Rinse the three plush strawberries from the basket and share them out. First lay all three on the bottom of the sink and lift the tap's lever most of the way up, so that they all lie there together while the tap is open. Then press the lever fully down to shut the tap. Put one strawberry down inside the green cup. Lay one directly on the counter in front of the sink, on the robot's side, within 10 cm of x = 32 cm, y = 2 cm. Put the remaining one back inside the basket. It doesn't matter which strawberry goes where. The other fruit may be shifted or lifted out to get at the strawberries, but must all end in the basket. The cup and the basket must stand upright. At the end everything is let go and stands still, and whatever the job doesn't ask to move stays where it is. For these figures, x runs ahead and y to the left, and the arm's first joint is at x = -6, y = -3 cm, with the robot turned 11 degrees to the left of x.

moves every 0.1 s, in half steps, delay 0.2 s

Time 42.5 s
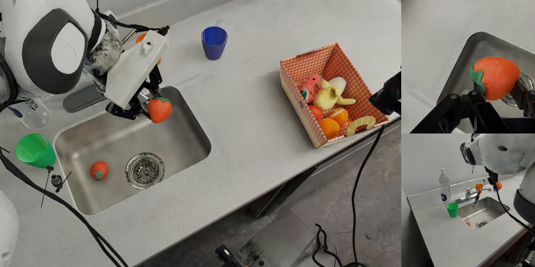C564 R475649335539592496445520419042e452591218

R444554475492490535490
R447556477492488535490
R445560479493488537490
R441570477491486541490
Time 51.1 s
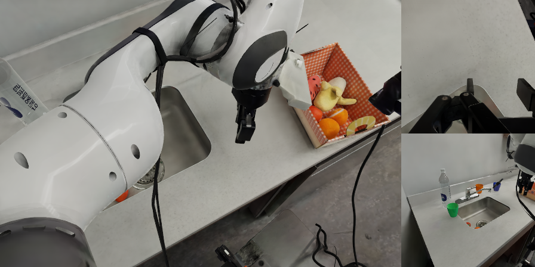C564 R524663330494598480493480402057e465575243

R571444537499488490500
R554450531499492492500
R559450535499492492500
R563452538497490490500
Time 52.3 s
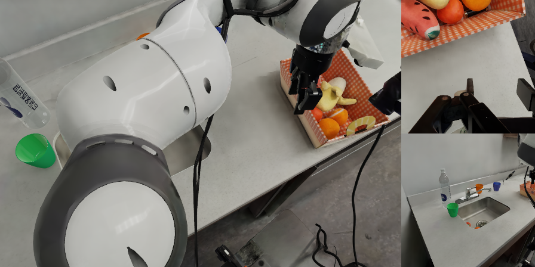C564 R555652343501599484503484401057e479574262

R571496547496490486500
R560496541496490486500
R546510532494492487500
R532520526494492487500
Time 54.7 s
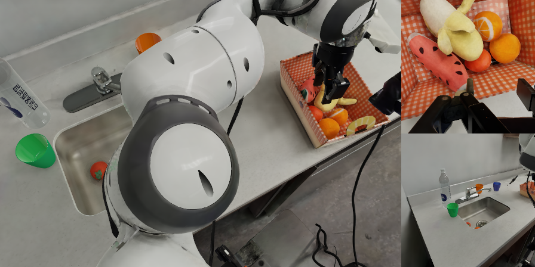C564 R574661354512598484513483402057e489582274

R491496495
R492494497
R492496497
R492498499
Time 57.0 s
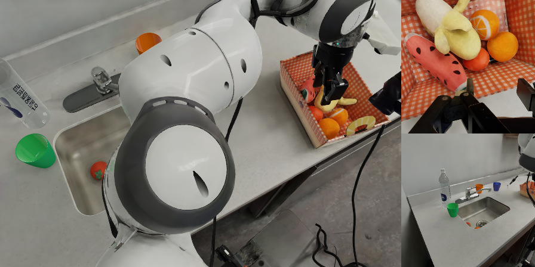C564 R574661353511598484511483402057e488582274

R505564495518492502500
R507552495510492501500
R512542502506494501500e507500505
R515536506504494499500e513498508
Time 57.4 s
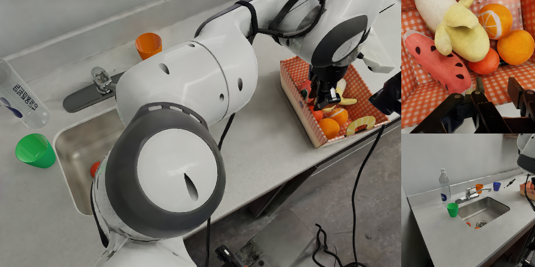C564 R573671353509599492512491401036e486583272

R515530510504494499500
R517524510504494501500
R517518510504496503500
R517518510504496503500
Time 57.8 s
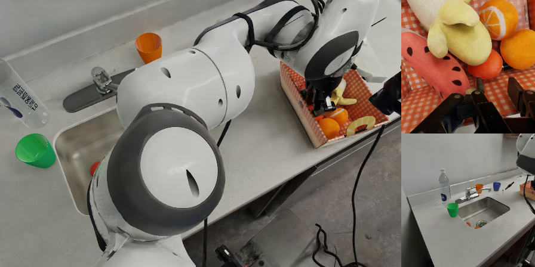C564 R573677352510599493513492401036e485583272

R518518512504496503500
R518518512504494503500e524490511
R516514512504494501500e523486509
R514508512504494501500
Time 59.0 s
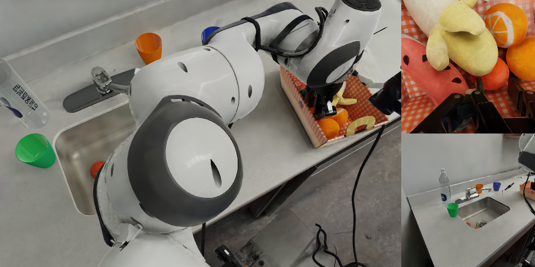C564 R575681353509599495514494401036e488582274

R499500504
hold
hold
hold
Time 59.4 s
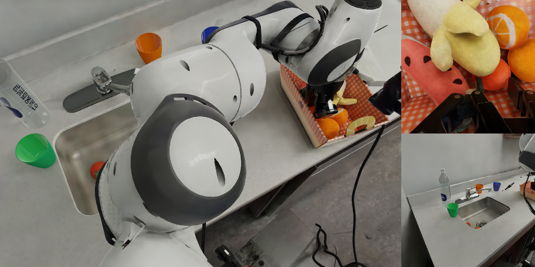C564 R575681353509599495515494401036e489582274

R502506502500512500518
R504512503502522500518
R505520507502530500517
R505526509502530498500
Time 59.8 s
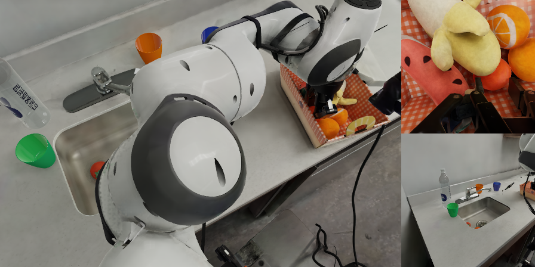C564 R575681353509599495514494401044e489582274

R503522510502524498500
R505522509502516498500
R507524507502510498500
R509528507501508496500
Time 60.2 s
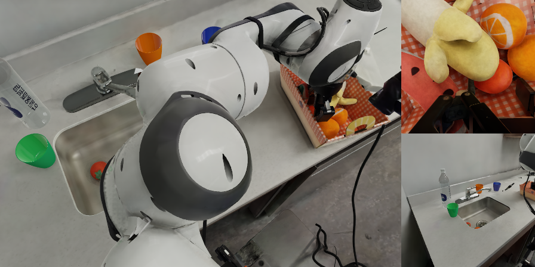C564 R576683354508600494503494400055e490582275

R509530507503508496500
R511532509503508496500
R511530509503506496500
R511526507501506496500
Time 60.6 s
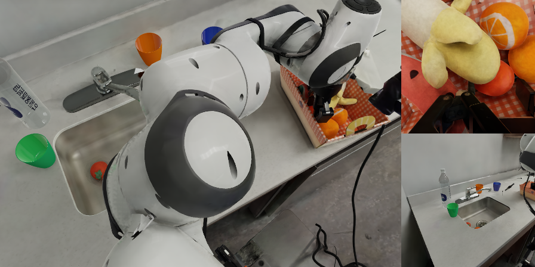C564 R576685354507600494502494400055e491582276

R509522507501506496500
R509520507501506496500
R509520507501506496500
R509520507501506494500
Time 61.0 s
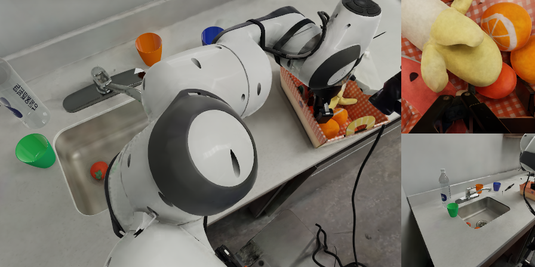C564 R576686354507600494502494400055e492583276

R509518505501504494500
R508516503499504494500
R506512499
R504508498
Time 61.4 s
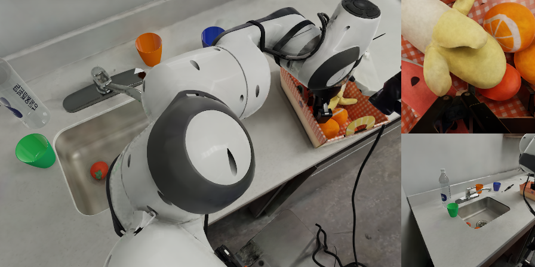C564 R576687355507600495500495400055e491584277

R504508498
R502506498
R501506496
R501506496
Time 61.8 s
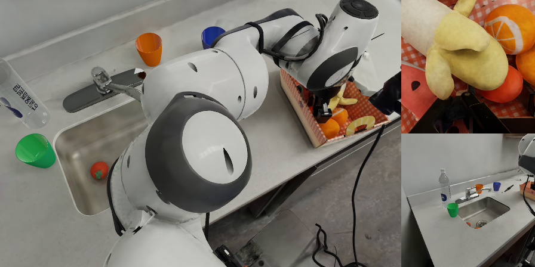C564 R577687355508600495499495400055e491585277

R501506496
R501506496500500498460
R501506496500500498460
R501506496500500498460
R499508494500500498460
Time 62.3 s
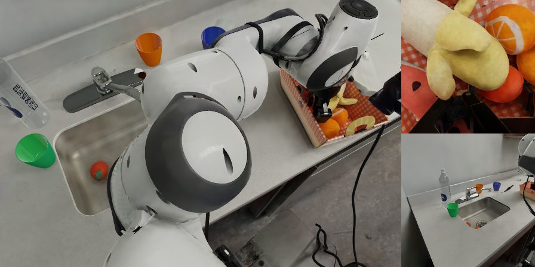C564 R577687355508600495499495400046e491586277

R499508494498500498460
R499508494498500498460
R499508494
R499508494
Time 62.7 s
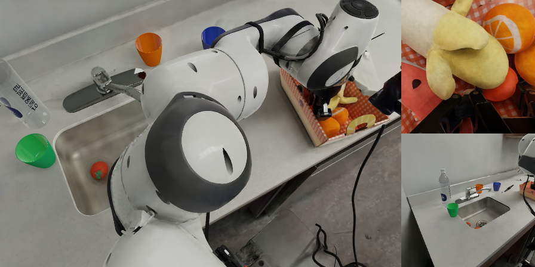C564 R577687355508600495499496400040e491585277

R499508494
R499508494
R499508494
R499508494
R499508494
R499508494
R493476493
R487444494
R477402491
R470364488
R449342476
R427338467
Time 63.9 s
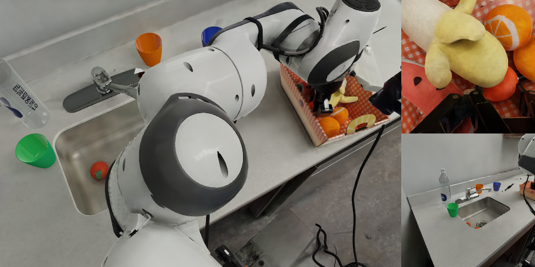C564 R576682356510599496499496400040e490584275

R410370455
R402404444499502508490
R401434434497502508490
R425460435497502506490
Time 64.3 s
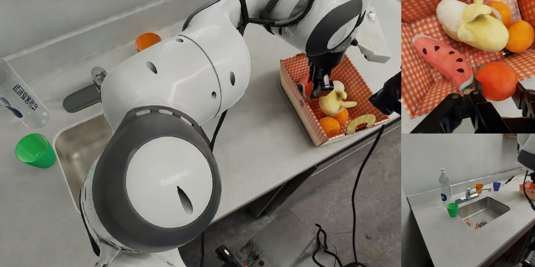C564 R568660357513599496500496400040e484579269

R425474433495502507490
R421484432497502506490
R412486427497502508490e454470421
R425486433497502506490e463472430
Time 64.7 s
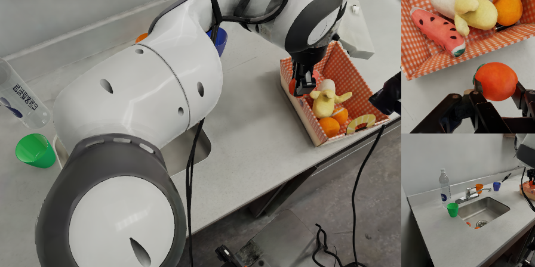C564 R556655354513599497500497400040e476575260

R421492434499504508490
R419498438503504508490
R413506437505506507490
R428506443507506507490
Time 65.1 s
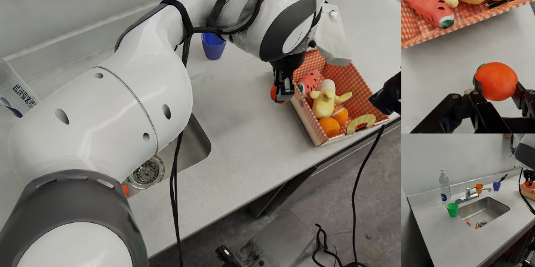C564 R546654350512599497500497400040e471575253

R428510445509506507490
R429514449511506507490
R425518447511506505490
R439516451508504503490
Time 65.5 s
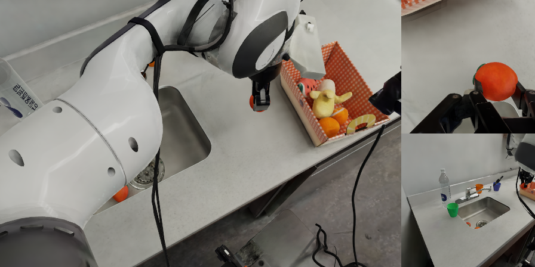C564 R532655344510600500498500400040e465574242

R439518451508504501490
R438522454510506501490
R433526452510506501490
R448522456510506501490
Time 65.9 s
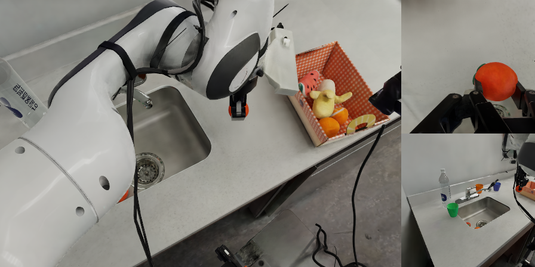C564 R520658341508600504497504400040e461574232

R446528457510506499490e470530425
R444532459510506499490e472534423
R438538458510506499490
R455532461508504497490
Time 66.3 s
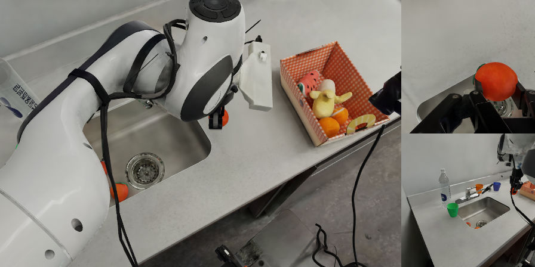C564 R508662337506600508495508400040e457577223

R453532462510504497490
R449534462510506499490
R439536461510506499490
R453530464508506499490
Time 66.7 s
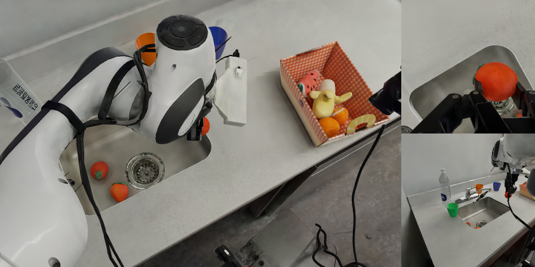C564 R497667335506599512494512401040e455581215

R451532464510506499490
R449534466510506499490
R443538467512506498490
R458530469510504499490
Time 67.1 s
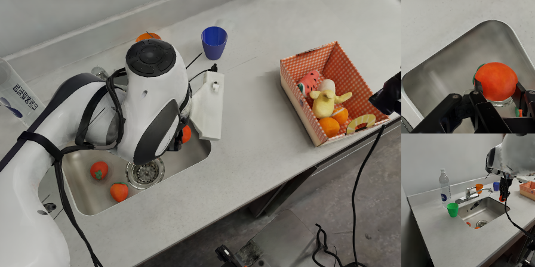C564 R486672332505599516492516402040e453584208

R454532472508504497490
R451534476508504499490
R441538479506504499490
R452530484506504499490
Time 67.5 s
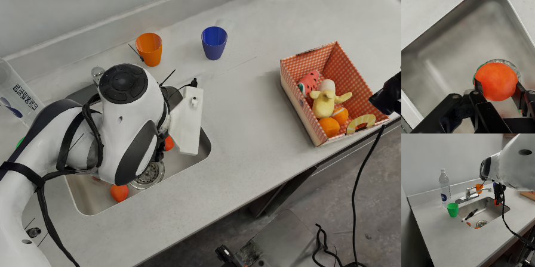C564 R476678329505598520491520402040e452588202

R448530487e496538472
R442532491e495540476
R434538492
R447532495
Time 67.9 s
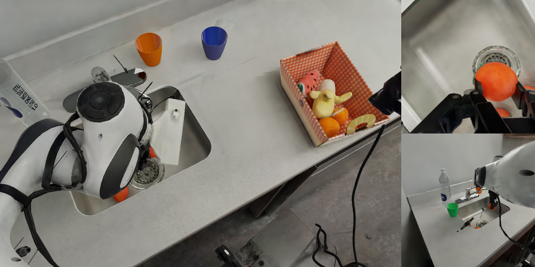C564 R467683327505598521489521403040e452591198

R445534499
R444536503
R435542508
R449534509
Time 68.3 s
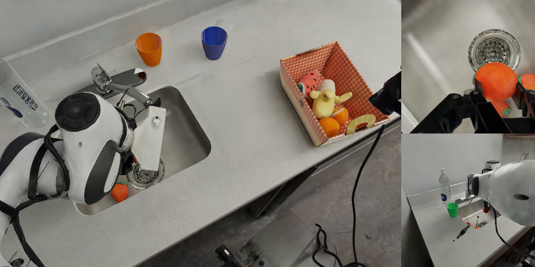C564 R456690327505598521489522403040e451596198

R452538522
R452542532
R447548541
R456540536e494516545
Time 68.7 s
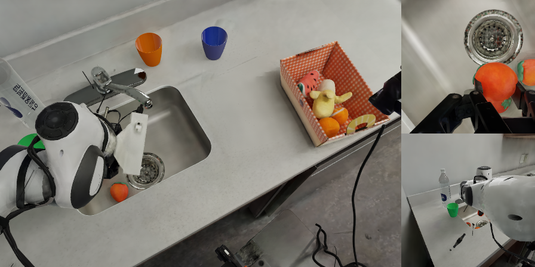C564 R446697327505597522489522403040e450601199

R469550540e495516553
R481558543
R487564544
R493550539
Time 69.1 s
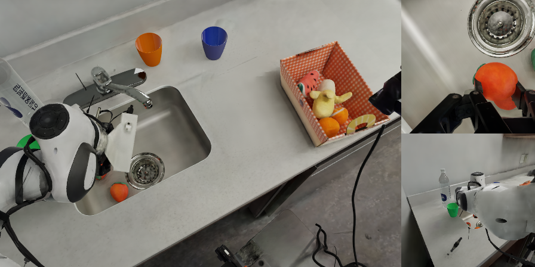C564 R439706332505597522489522403040e449606205

R496548533e500514546
R499542524e501508538
R498536516
R500528512
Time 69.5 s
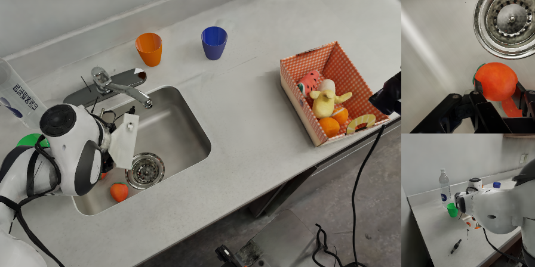C564 R438716337505598521489522403040e449610213

R502518512
R502512512e503490522
R502508512e503486522
R501508510
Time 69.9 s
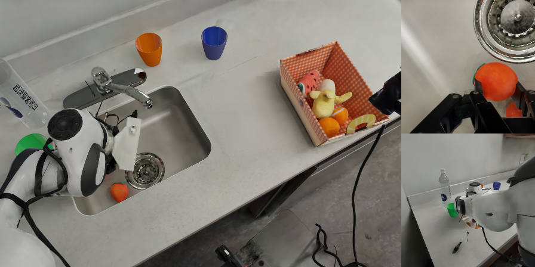C564 R438722338505598521489522403040e449611217

R501504506
R501500506
R503496506e502476518
R503494506e502474516
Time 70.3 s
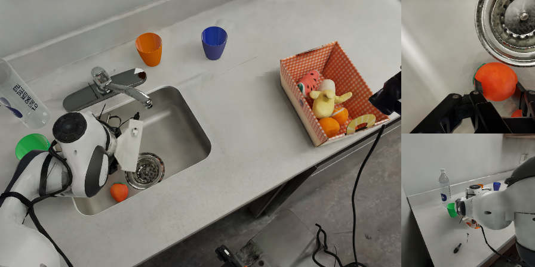C564 R438726339505597522488522403040e449612219

R503494506
R503494506
R503494506
R503494506
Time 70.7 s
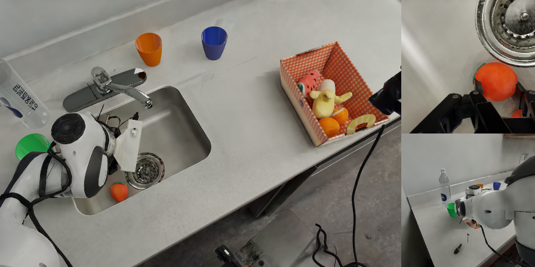C564 R438726339505597523489523403040e449612220

R503494506
R503494506
R502494504
R502494504500498498522
R502494504500500498522
R502494504500500498522
R504492503500500498516
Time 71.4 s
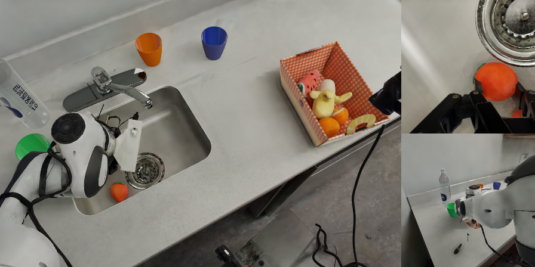C564 R438726340505597523489523403043e450612220

R500486500
R496482497
R493484491
R495488491
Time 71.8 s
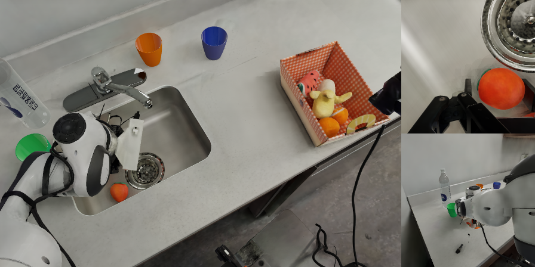C564 R439727341507597523489524404061e450612222

R503494492
R509500493
R513502494
R509502495
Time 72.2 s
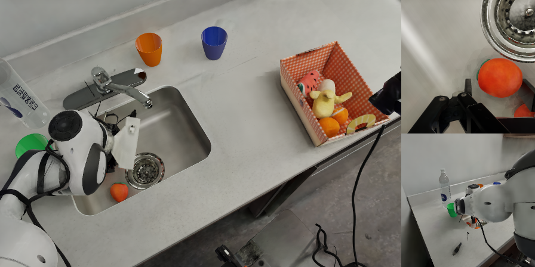C564 R437725341506597523489523403061e450609222

R502454488
R495408478
R490364469501508506500
R486340455498520512500
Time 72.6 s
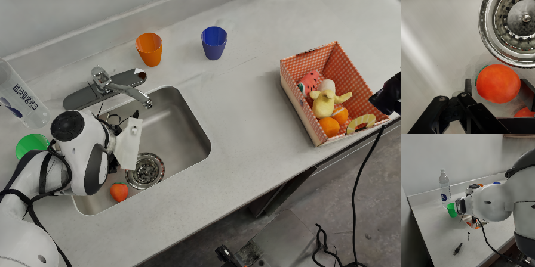C564 R439724340507597523489523403061e450607221

R490332451496532519500
R494334452495540523500
R499336464495544525500
R501338474497546527500
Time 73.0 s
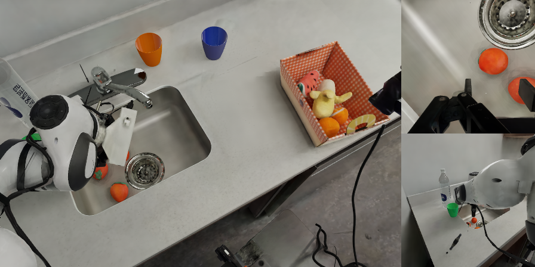C564 R437702338504597523478524405061e451595214

R501340490497546527500
R500338502500546528500
R501342520500546528500
R501342536500546528500e522452497
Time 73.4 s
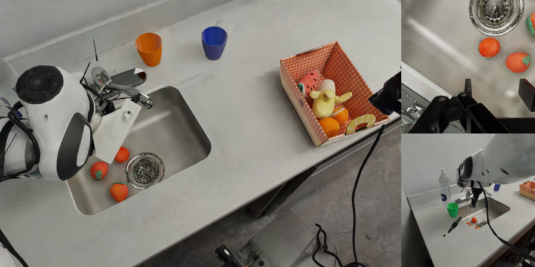C564 R439679336498597522454519413061e454581208

R502356560500544528500e515466524
R502366582501544526500
R493412600501538524500
R482452609501534522500
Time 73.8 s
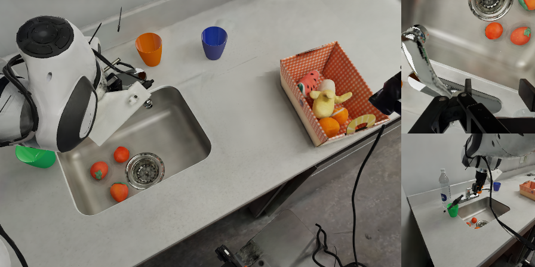C564 R443659341490597523431510428061e458573209

R471482607501528520500
R462492579502518516500
R451508555504508512500
R444516537505502507500
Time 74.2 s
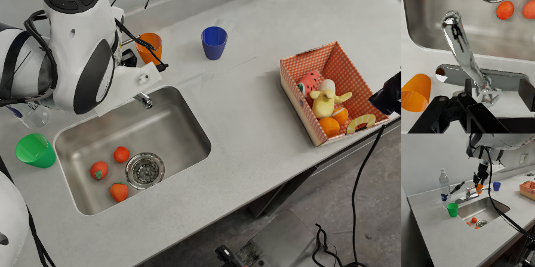C564 R448653353487596525419504442061e459572218

R441522530505500505500
R448522531506500503500
R454518534508500503500
R460516537510500501500
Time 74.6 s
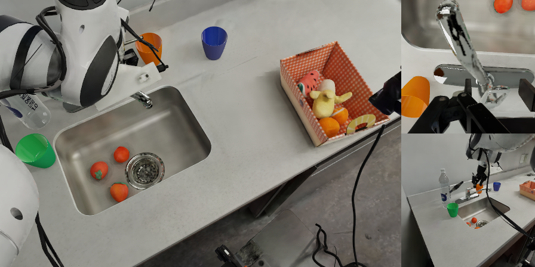C564 R446657357484596523416499446061e459573224

R464514537510500501500
R464514537510500499500
R464514537510500499500
R465514539510500499500
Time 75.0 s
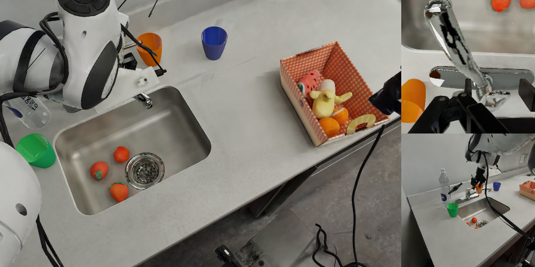C564 R444660358483596523415497447061e459574226

R466510537510500499500
R468504534510498499500
R468500532510498499500
R468496530510498499500
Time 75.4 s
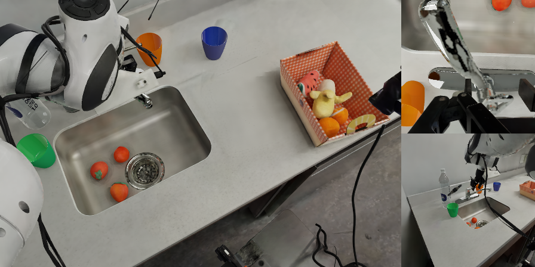C564 R444663359483596523415498447061e459575227

R468496530510498501500
R470496530510498501500
R477500527508498497500
R490504519505498495500
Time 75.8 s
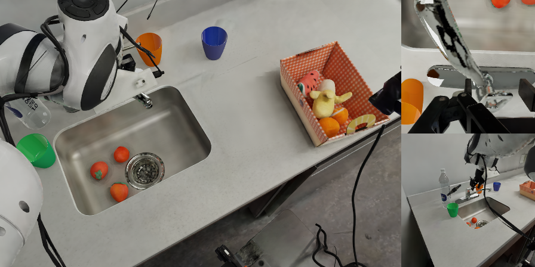C564 R442662360481595524415497447061e458576227

R500508512503500494500
R504508503
R506504497
R503500496
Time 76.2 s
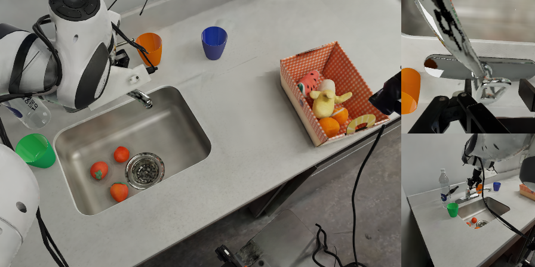C564 R439662363482595527416499446061e457579228

R501496492
R499494492
R499496492
R497498492
